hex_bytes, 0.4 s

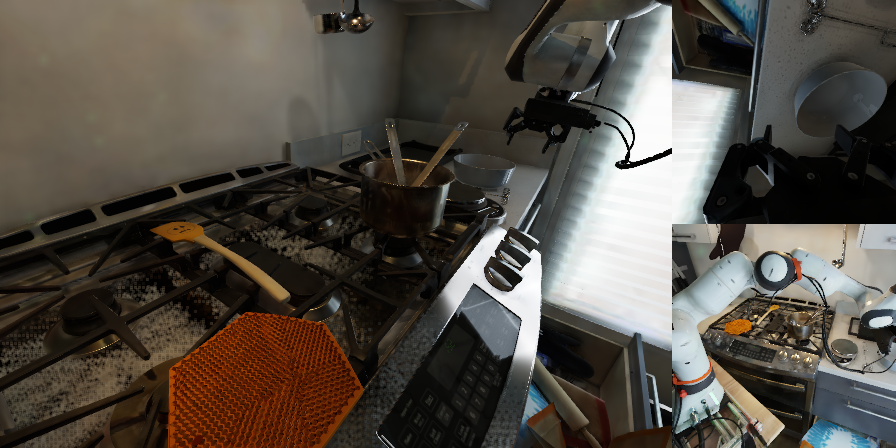R 540 199 910, 6 91 42, -91 -12 39, 89. Camera 326, 2 45 89, 100 -4 0

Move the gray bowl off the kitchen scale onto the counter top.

7F88087F38027F57F8000
